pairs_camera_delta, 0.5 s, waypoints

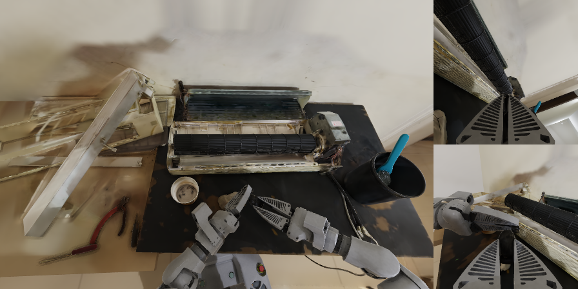R 154 215 645, -81 -29 51, 53 -73 43, 27. L 111 164 652, 64 -62 46, 40 -25 -88, 7. Base. Camera 798, 4 -49 -87

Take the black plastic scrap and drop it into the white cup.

R: position x=+2 y=-1 z=+0 rotation rx=+0.0 ry=+0.1 rz=+0.1 grip=+33 | L: position x=+9 y=-1 z=-7 rotation rx=+0.1 ry=+1.3 rz=+0.2 grip=-7 | base forward=+0 left=+0 turn_left=+0.0
